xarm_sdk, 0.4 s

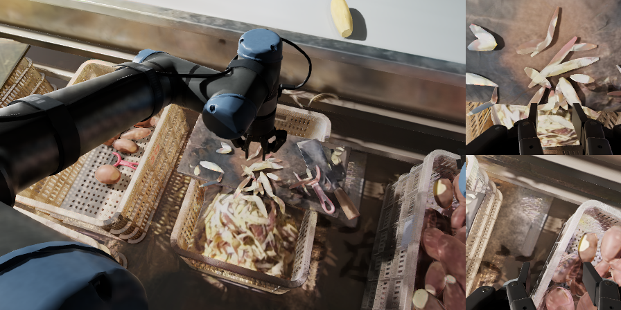R 570 -394 486, 32 12 -94, 34 -94 0, 53. L 504 59 393, -13 -6 -99, 13 -99 5, 36. Camera 152 -1 1053, 44 15 -88, 30 -95 -1
right.set_servo_cartesian([569.5, -394.3, 486.5, 179.8, -20.1, 20.2])
right.set_gripper_position(517)
left.set_servo_cartesian([503.7, 59.1, 393.3, 177.2, 7.6, 7.0])
left.set_gripper_position(354)

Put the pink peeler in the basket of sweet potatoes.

right.set_servo_cartesian([569.5, -394.3, 486.3, 179.8, -20.1, 20.2])
left.set_servo_cartesian([500.1, -54.2, 396.2, 178.9, 9.5, 28.2])
left.set_gripper_position(359)
